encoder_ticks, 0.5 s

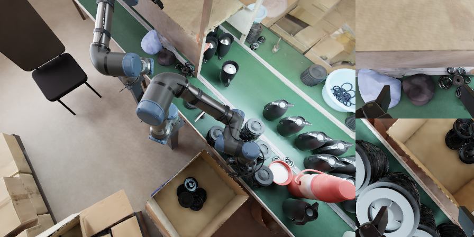R joints -153 -92 -114 -56 87 69, 105 -764 274, 2 -15 -99, -74 66 -12, 88. L joints -46 -54 -111 -85 69 40, 377 304 516, 48 -3 -88, -1 -100 3, 87. Camera -242 -622 1361, 23 27 -94, 76 -65 0
312,1002,753,1415,3039,2830,88,1527,1434,789,1080,2837,2502,87

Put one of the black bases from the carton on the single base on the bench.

4,859,748,1495,3065,3024,88,1527,1434,789,1080,2837,2502,88
